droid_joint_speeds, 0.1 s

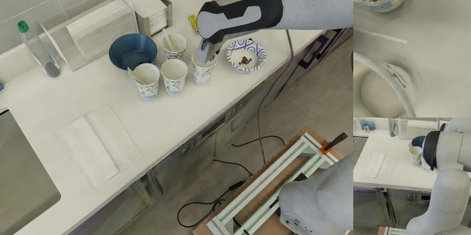R joints -6 11 -4 -125 9 131 14, 535 -81 105, -5 11 -99, 25 -96 -12, 26. Camera 173 396 780, 34 -29 -89, -64 -77 1

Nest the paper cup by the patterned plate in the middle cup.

[0.00, -0.01, 0.00, -0.01, -0.01, 0.00, -0.01, 0.65]
